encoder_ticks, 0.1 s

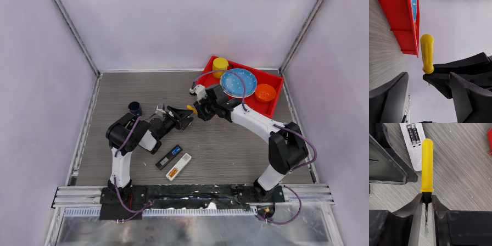R joints 32 96 70 -22 -10 -11, 350 -48 128, 46 52 -72, 75 -67 -1, 13. L joints -31 118 34 86 15 -93, 353 2 118, 70 -72 2, 1 4 100, 61. Camera -166 16 953, 49 1 -87, -1 -100 -2
2417,3137,2850,1800,1930,1924,13,1694,3395,2437,3025,2216,994,61

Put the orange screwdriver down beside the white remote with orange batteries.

2417,3137,2850,1800,1930,1924,0,1687,3421,2492,2966,2204,988,60
